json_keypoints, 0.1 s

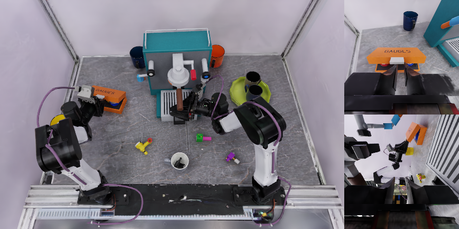R 316 30 140, 24 97 0, -1 0 -100, 32. L 398 356 92, 94 -26 -22, -26 -97 3, 17. Camera -162 11 952, 49 3 -87, 1 -100 -2
{"right": {"points": [287.0, -86.5, 139.3, 316.3, 29.8, 165.6, 316.0, 30.0, 113.5]}, "left": {"points": [284.9, 387.0, 118.0, 393.1, 338.3, 92.3, 402.5, 373.8, 91.0]}}

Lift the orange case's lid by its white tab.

{"right": {"points": [287.0, -86.5, 139.2, 316.3, 29.8, 165.8, 316.1, 30.0, 113.4]}, "left": {"points": [309.6, 384.3, 150.3, 416.8, 339.4, 115.5, 425.2, 374.0, 114.8]}}
